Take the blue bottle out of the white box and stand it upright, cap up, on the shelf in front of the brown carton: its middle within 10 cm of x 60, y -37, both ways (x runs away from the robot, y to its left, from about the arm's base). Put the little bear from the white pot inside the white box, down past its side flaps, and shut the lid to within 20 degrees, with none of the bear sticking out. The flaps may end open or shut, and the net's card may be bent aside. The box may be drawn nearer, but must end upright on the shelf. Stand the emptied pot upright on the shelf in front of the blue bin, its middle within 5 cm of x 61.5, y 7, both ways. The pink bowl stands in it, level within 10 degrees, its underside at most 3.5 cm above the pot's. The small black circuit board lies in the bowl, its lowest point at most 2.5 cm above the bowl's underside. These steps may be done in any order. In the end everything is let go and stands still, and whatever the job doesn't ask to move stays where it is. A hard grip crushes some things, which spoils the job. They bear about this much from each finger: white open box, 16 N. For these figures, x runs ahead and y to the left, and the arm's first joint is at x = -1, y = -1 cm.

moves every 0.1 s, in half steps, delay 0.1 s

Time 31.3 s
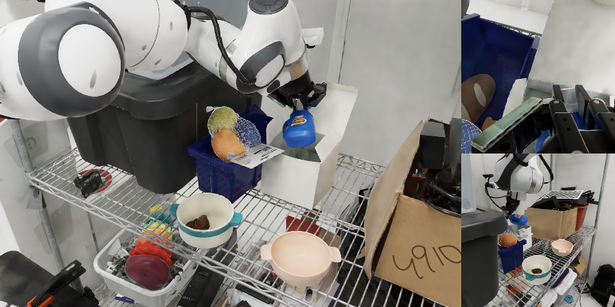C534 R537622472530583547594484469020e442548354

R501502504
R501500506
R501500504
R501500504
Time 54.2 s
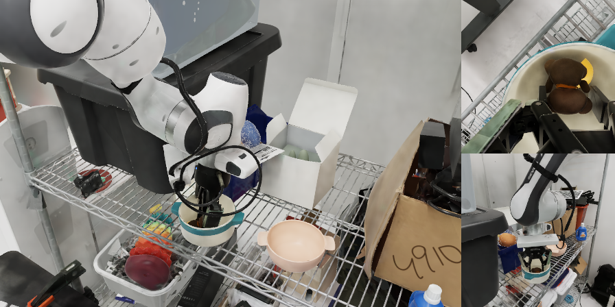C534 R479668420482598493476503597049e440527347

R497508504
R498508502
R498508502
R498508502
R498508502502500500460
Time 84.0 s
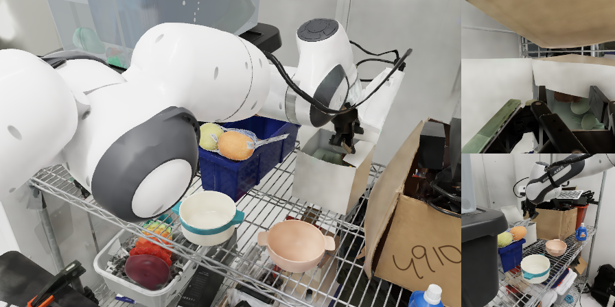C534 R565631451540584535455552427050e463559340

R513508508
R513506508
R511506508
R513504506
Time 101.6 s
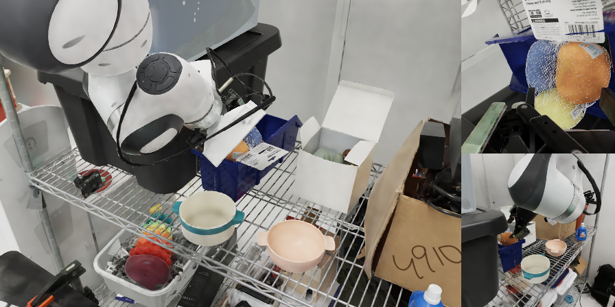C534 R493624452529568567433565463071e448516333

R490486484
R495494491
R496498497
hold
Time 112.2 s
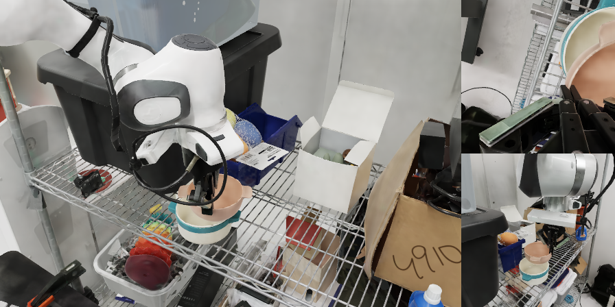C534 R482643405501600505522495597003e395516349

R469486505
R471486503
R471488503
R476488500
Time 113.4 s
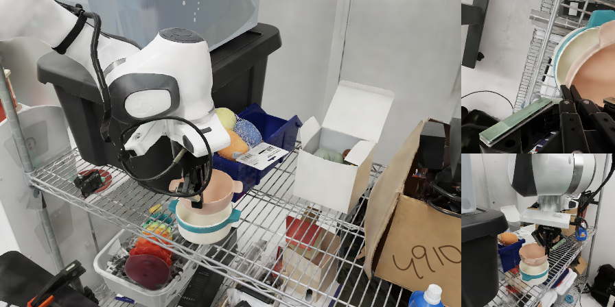C534 R477642408501600505524495597003e393515348

R499498492
R501500496
hold
hold
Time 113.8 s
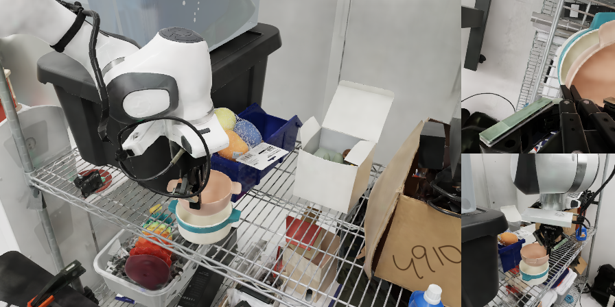C534 R477641407500600505525496597003e393513347

hold
R504502501
R504502501
R504502501
R504502501
R504502501
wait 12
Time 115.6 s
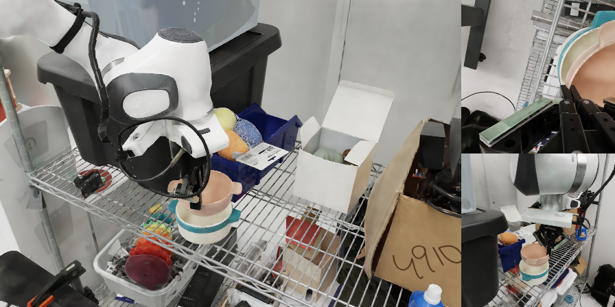C534 R477642407501600504525496597003e393514347

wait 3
R500518502504500501497
R499538506
R499550508506500499497
R498556510508500499497
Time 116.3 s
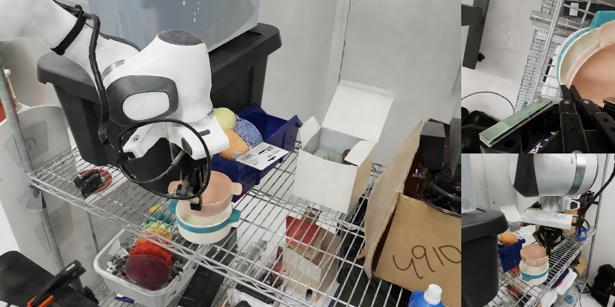C534 R477643407501600505525495597003e393514348

R498550510508500499497
R498534510506500501497
R500526512
R500522514506500501497
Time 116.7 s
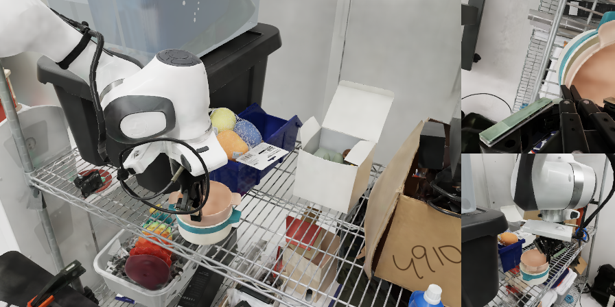C534 R477650407502600506524494597003e394518351

R500522514508500501497
R498524512508500501497
R498524510506500501497
R498524510506500501497
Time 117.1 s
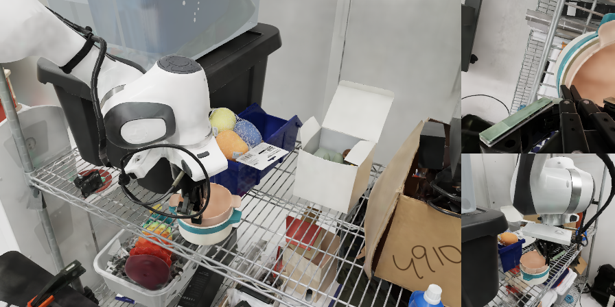C534 R477652408502600508524492597003e394519352

R498518510
R498512510
R499510508
R497510508
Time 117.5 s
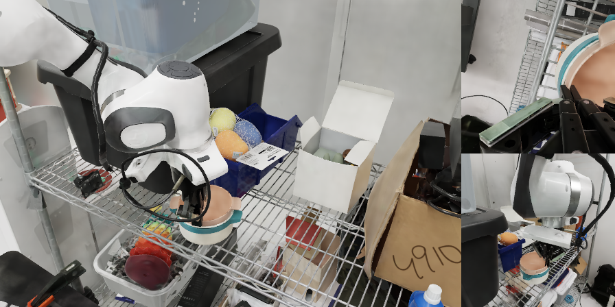C534 R477654408502600508524492597003e395520352

R497508506
R495508503
R496506501
R494506501
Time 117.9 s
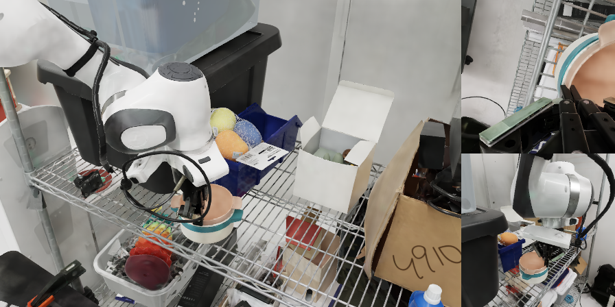C534 R477655409502599510524490597003e395520353

R494506501
R498502500
R502496500
R500496500500500500527
R500496500500500500527
R500496500500500500525
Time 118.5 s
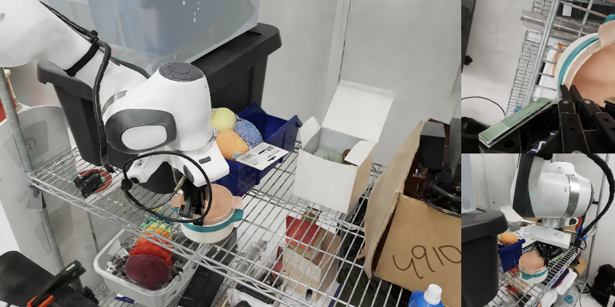C534 R478655410502599510524490596005e396521353

R500496500500500500516
R500496498500500500507
hold
hold
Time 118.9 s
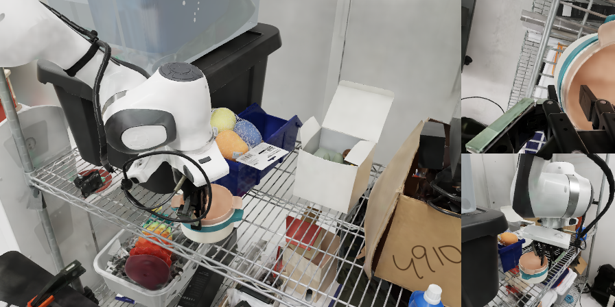C534 R478655410502599510524490596030e396520353

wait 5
R498476498
R498454498
R496434499
R488422498
R458410485499498504500
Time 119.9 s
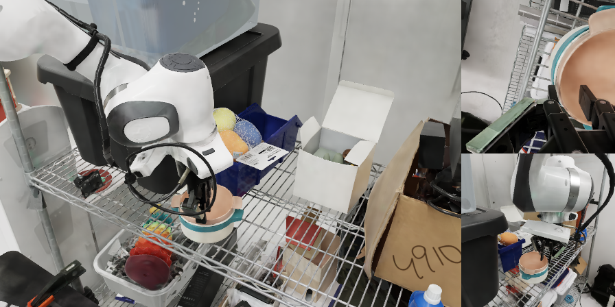C534 R480649411504599511522488597030e395518351

R432404471499496504500
R408426481504480501525
R391450494509466497525e477418417
R391476511511452492522e489434429
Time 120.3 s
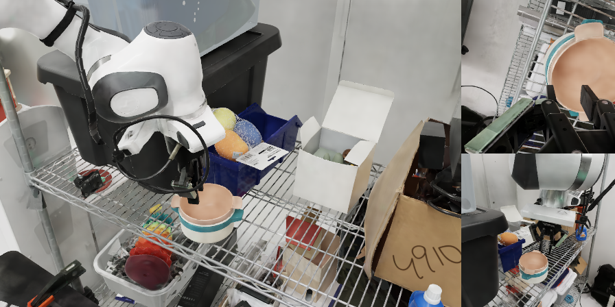C534 R475637411505599513515486598037e391510344

R398490518512442486513
R403498525515438484500
R406500529515436484500
R407502534517436484500
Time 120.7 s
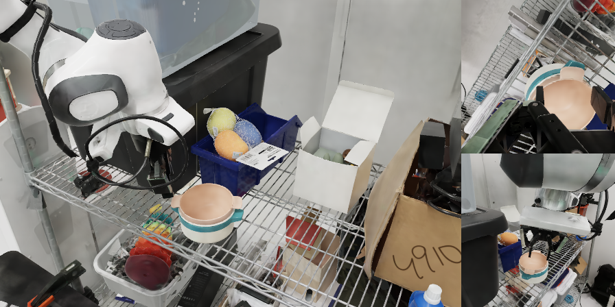C534 R463635415508598520490481598054e389504337

R409502536517436484500
R411506538517436484500
R414508541517436484500
R416514543517436484500
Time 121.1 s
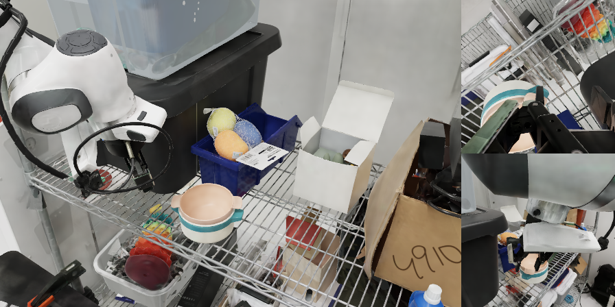C534 R447637423508594532452476584054e389502335

R417516549517436483500
R418520558517436483500e526516525
R417526561517436481500e517524531
R416534565517436481500
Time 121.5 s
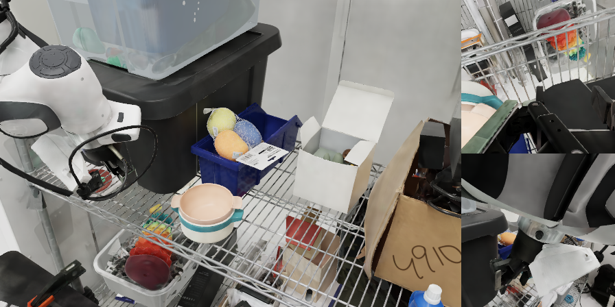C534 R433640429504591542425475561054e392503337

R420544568517436481500
R418554570516436478500
R413562573516436478500
R411566575516436478500
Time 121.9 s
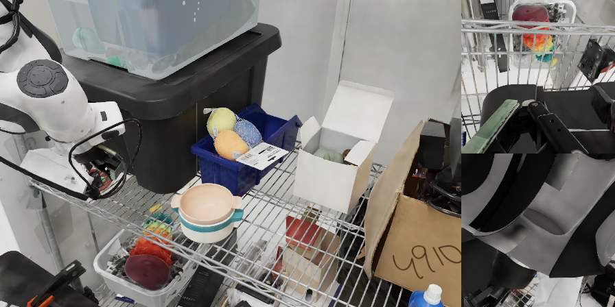C534 R420643438496586551407478530054e391507341

R409566574516434478500
R438550555513454484500
R468534537508474489500
R490520523505488495500
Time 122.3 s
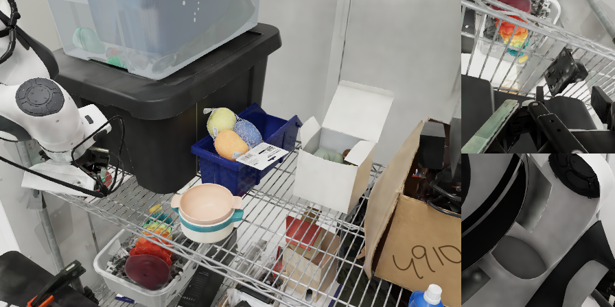C534 R408650445489584554401485503054e386513345

R497510516504494499500
R498506512
R496508510
R495508505
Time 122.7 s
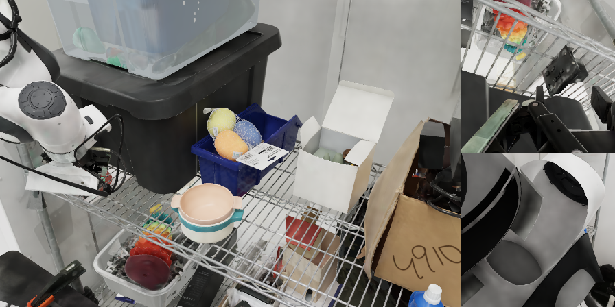C534 R408651448488583555401487498054e384515347

R495510503
R496508501
R498504500
hold
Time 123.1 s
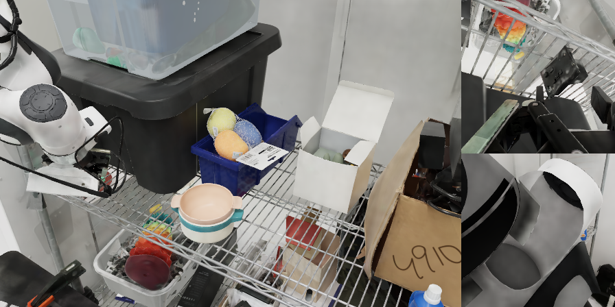C534 R407652448488582555401487497054e383516347

hold
R502496500
hold
hold
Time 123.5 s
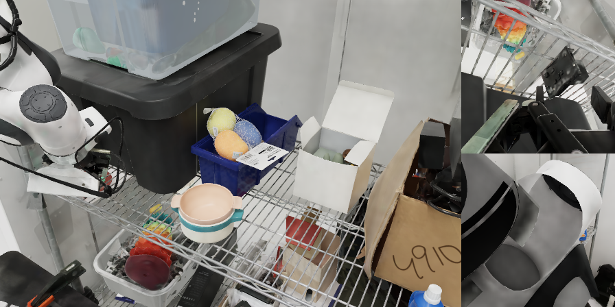C534 R407652448488582555401487497054e383517348

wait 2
R493522515500502498500
R491546533501504496500
R486568548499506496500
R488574547499504494500
R494570539497504493500
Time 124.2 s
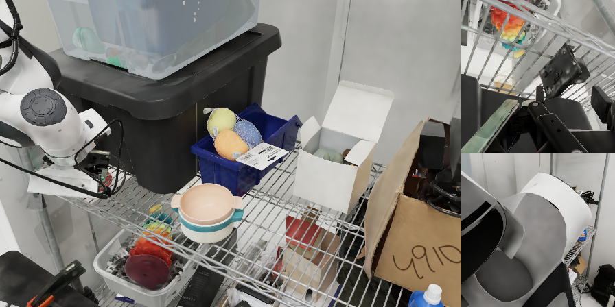C534 R406656452488582556401487498054e382521350

R500550526497504495500
R503530517498506498500
R505514509498506498500
R505504505498506498500
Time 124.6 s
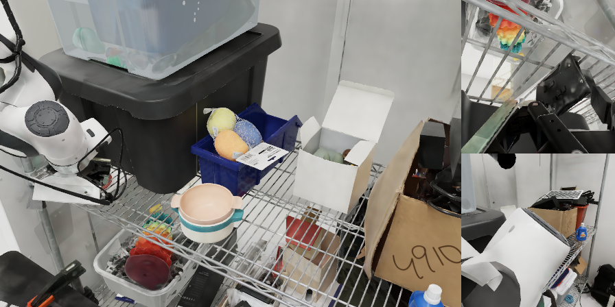C534 R405663456489582556401489497054e380528354

R506502503498506498500
R506504501498506498500
R504506499498506500460
R502506498498504500460
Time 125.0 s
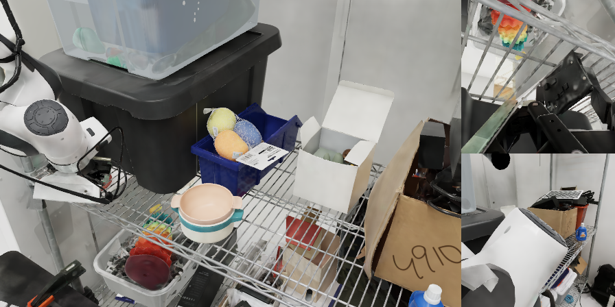C534 R405663456490582556401490498054e380529354

R500506500498502500460
R500504500500500500460
R500502500500500500467
R502500500500500500476
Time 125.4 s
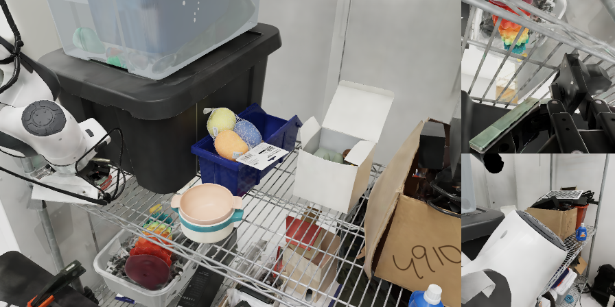C534 R405664456491583556401490500020e380529354

R502500500500500500484
R502500500500500500484
R500500500500500500484
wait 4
R503472480
R506444461
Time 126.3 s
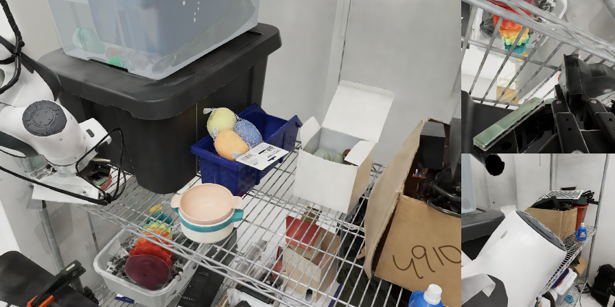C534 R405664456492583556401490500016e380529354

R520420440500502500490
R533400424500504502490
R548400419498506502490
R556410418498508502490
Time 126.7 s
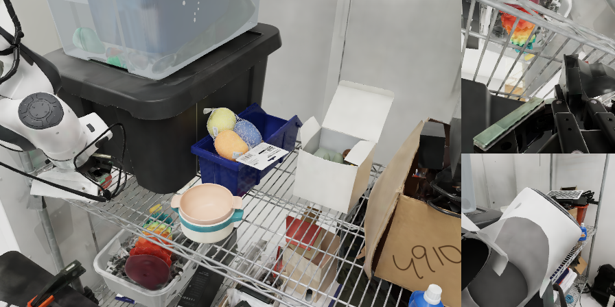C534 R410657452495583556401491505016e382523351

R562424419496510501490
R543446434496506501490
R547452437496508501490
R551454437496510501490
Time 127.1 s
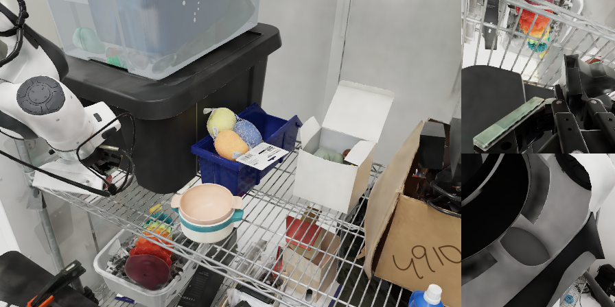C534 R419648445499583555401492510016e385514346

R562450433495514503490
R548456443497510504490
R554456444497512504490
R558456445495514503490
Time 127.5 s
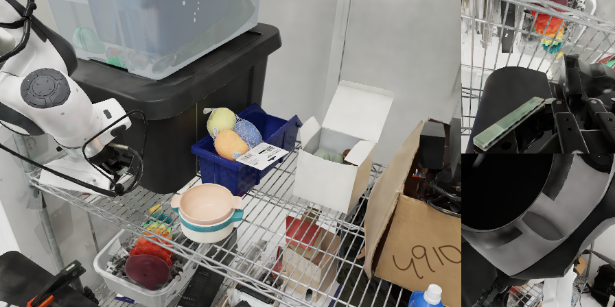C534 R429643438504584554402493518016e389509342

R566456442495516503490
R548462451497510504490
R552466452497512504490
R560468453497514504490
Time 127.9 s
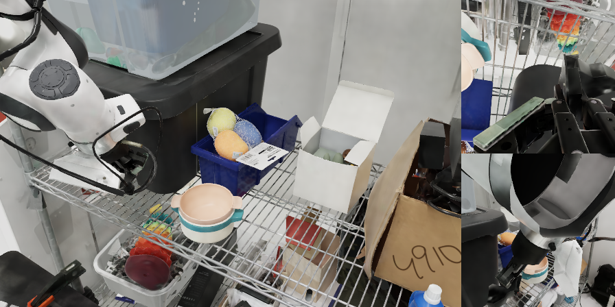C534 R438639434509585552403494525016e393506340

R571470451495516503490
R551476458497512504490
R555480460497512504490
R561482461495514503490
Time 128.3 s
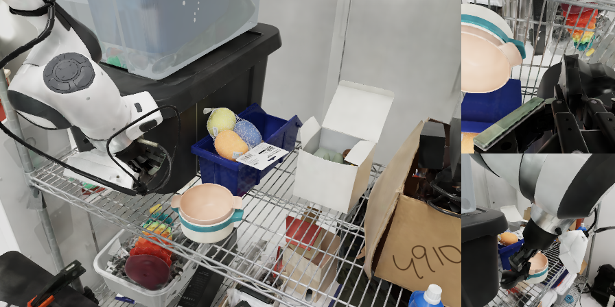C534 R450636429514586549406495534016e397504338

R573484461495518503490
R556486467497514504490
R560492469497514504490
R565496472495514503490
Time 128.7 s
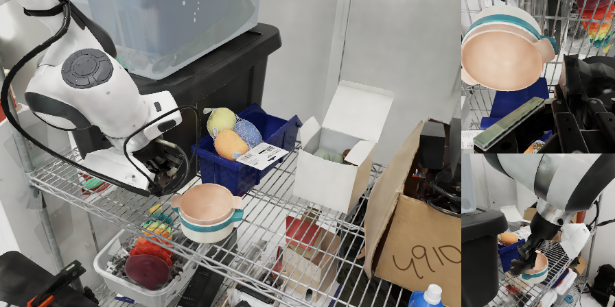C534 R460635426518586547409496541016e400503338

R573500473495516503490
R563504476495514503490
R558508479496512501490
R549510486496510501490
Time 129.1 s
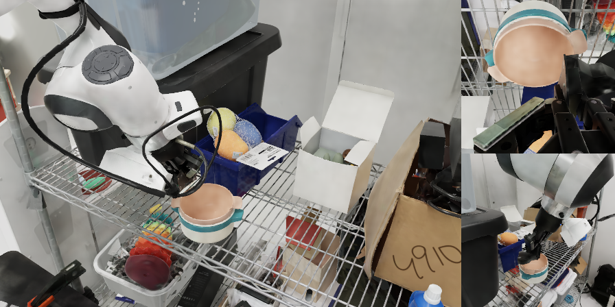C534 R472634423522587544413497549016e403503339

R544510491496510501490
R539510494495508503490
R533510495497506504490
R527508494497506504490
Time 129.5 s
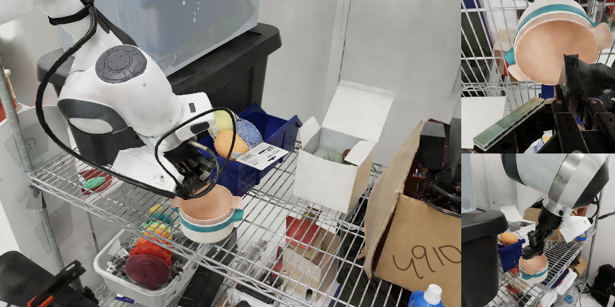C534 R479634422525587542416498554016e404505340

R523508496
R519508495
R517508497497502504490
R519506495497504504490
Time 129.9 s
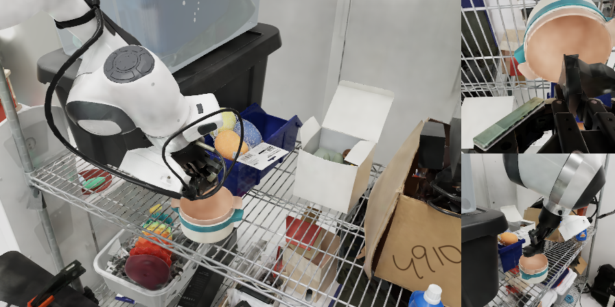C534 R483634421526588540417499556016e405506341

R515506496
R507506497
R503506496
R498506498
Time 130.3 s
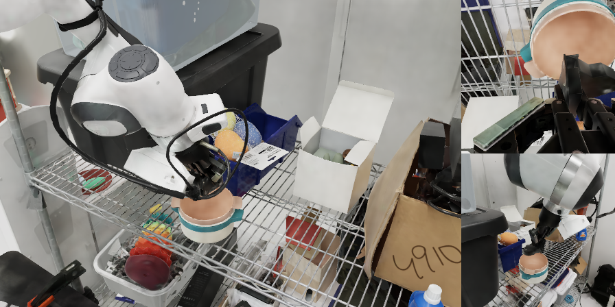C534 R485634421527588540418499558016e405507342

R498506498
R498506498
R499504496
R498502498
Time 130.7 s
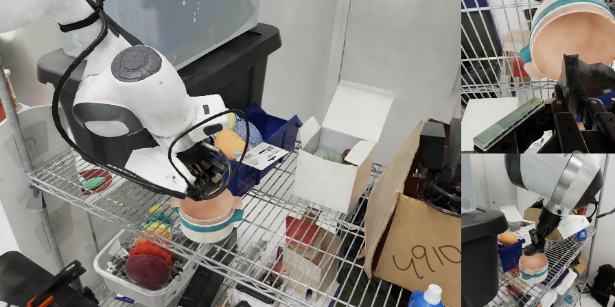C534 R485635421526588539418499557016e405507342

hold
R496500499
R496500499
hold
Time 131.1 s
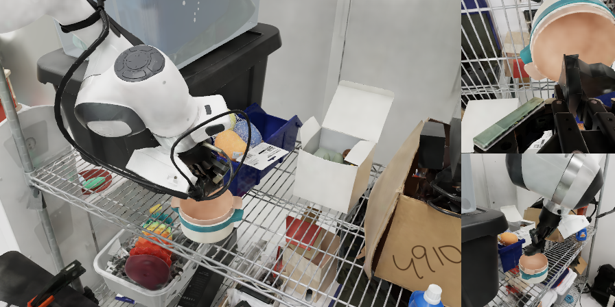C534 R485635421525588539418498557016e405507342

hold
hold
R501500496
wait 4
R500526498
R500550498
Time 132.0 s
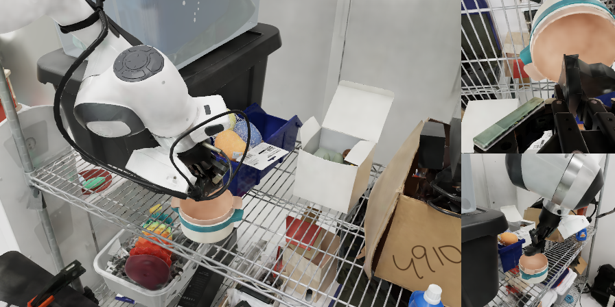C534 R485635421526588539418498557016e405507343

R500548500
R507556505499498496490
R512554514501496494490
R514552516501496494490
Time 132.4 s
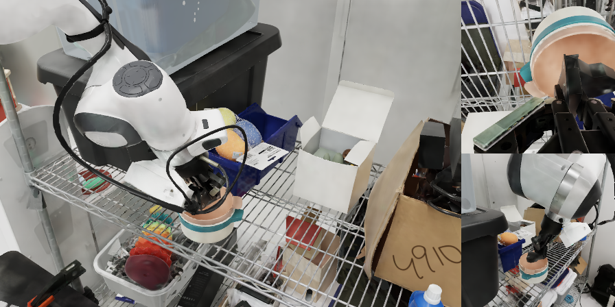C534 R484642418525589538419498558016e405510345

R514538516501498494490
R514534516
R512528516
R512526516
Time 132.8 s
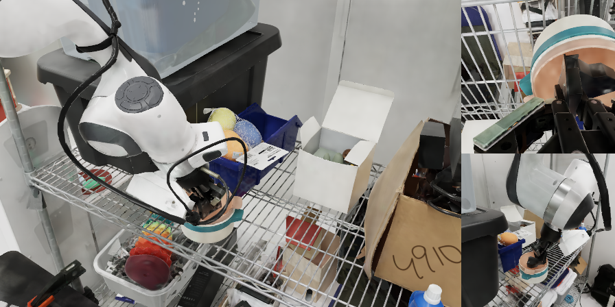C534 R484648419526589537419500558016e405515349

R512524514
R512524514
R510522514
R508524513
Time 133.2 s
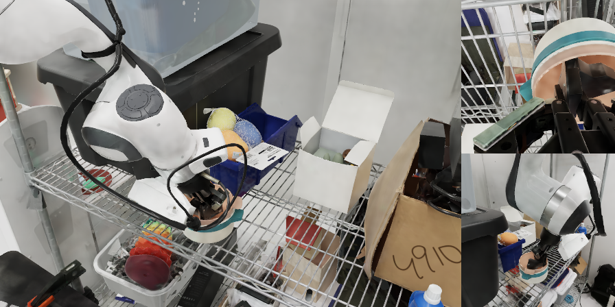C534 R485651419527589537419501558016e405518351

R506520513
R506516513
R506510513
R504506513
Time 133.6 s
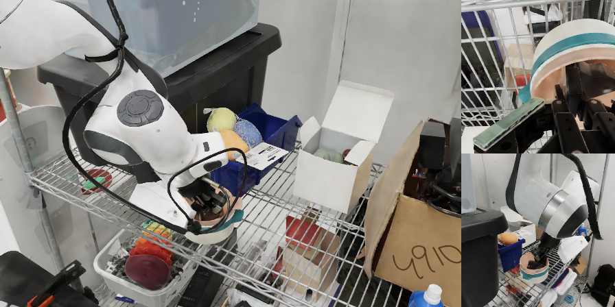C534 R485654419527589536419501558016e405519352

R504504513
R504504513
R505504509
R505502507
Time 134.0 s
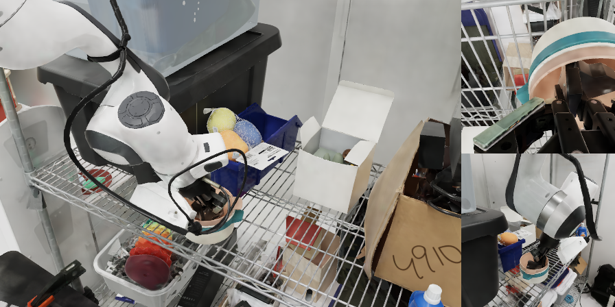C534 R485654420527589538419500558016e406520353

R501502504
hold
hold
hold
